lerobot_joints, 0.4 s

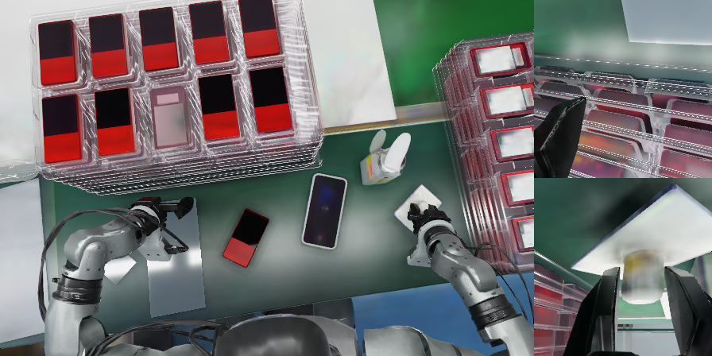R joints 30 -69 -13 -24 -88 -28 27, 201 -321 46, 56 -15 -82, 27 96 1, 26. L joints -41 74 -23 -4 67 -68 -25, 287 180 79, 39 -33 -86, 15 95 -29, 80. Camera 168 6 864, 17 -3 -99, -15 -99 0
{"right_j1.pos": 30.1, "right_j2.pos": -69.0, "right_j3.pos": -12.6, "right_j4.pos": -24.2, "right_j5.pos": -88.4, "right_j6.pos": -28.3, "right_j7.pos": 27.4, "right_grip.pos": 31, "left_j1.pos": -40.8, "left_j2.pos": 74.4, "left_j3.pos": -22.8, "left_j4.pos": -4.3, "left_j5.pos": 66.8, "left_j6.pos": -68.0, "left_j7.pos": -25.1, "left_grip.pos": 97}

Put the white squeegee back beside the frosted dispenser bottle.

{"right_j1.pos": 2.0, "right_j2.pos": -65.6, "right_j3.pos": 2.5, "right_j4.pos": -3.9, "right_j5.pos": -81.5, "right_j6.pos": -30.0, "right_j7.pos": 40.2, "right_grip.pos": 0, "left_j1.pos": -40.8, "left_j2.pos": 74.4, "left_j3.pos": -22.8, "left_j4.pos": -4.3, "left_j5.pos": 66.8, "left_j6.pos": -68.0, "left_j7.pos": -25.1, "left_grip.pos": 98}
